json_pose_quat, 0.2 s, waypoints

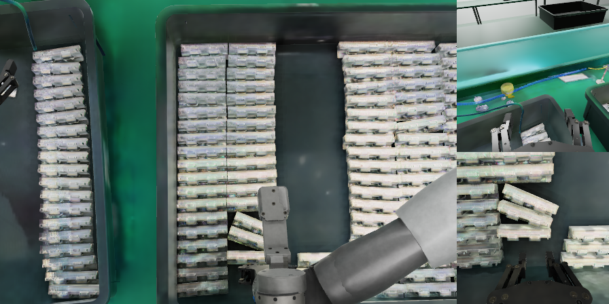R 178 -39 100, 17 1 -98, 0 -100 -1, 27. L 464 339 325, 92 -25 -29, -26 -97 1, 72. Camera 177 20 1046, 20 -1 -98, -4 -100 0
{"right": {"position": [0.178, -0.039, 0.100], "rotation": [0.004, -0.996, -0.002, -0.087], "gripper": 0.027}, "left": {"position": [0.464, 0.339, 0.325], "rotation": [0.082, 0.796, -0.100, 0.591], "gripper": 0.072}}

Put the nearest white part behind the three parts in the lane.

{"right": {"position": [0.175, -0.039, 0.077], "rotation": [-0.003, -0.996, 0.032, -0.087]}}
